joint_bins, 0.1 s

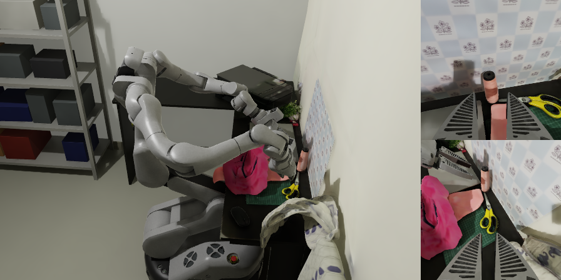R joints -30 -63 -44 -93 22 -51 67, 355 -258 175, 29 47 -84, 85 -53 0, 27. L joints 40 35 51 -104 -87 46 51, 431 24 130, 73 -23 -65, -30 -95 0, 64. Base. Camera 6 -1528 1236, 2 83 -56, 100 -2 0

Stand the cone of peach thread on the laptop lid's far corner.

128 128 128 128 128 128 128 58 127 125 132 136 135 125 121 135 128 128 128
